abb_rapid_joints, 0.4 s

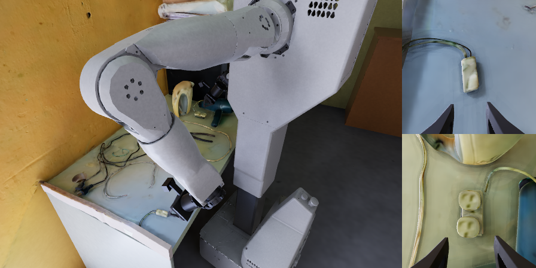R joints -3 -49 45 122 -74 -38 -51, 419 -138 100, 54 14 -83, 27 -96 1, 43. L joints -38 95 -61 -120 77 -53 -38, 76 495 50, 65 18 -74, 27 -96 0, 30. Camera -353 864 770, 52 -64 -57, -78 -63 0
T_ROB_R: MoveAbsJ [-3.2,-48.8,45.1,122.5,-74.0,-38.3,-50.9], vmax, fine, tool0;
T_ROB_R: g_MoveTo 42.6;
T_ROB_L: MoveAbsJ [-37.7,95.0,-61.4,-119.7,77.3,-53.1,-37.9], vmax, fine, tool0;
T_ROB_L: g_MoveTo 30.3;

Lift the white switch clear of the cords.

T_ROB_R: g_MoveTo 43.6;
T_ROB_L: MoveAbsJ [-35.8,92.0,-58.8,-116.5,80.9,-48.3,-35.0], vmax, fine, tool0;
T_ROB_L: g_MoveTo 31.3;
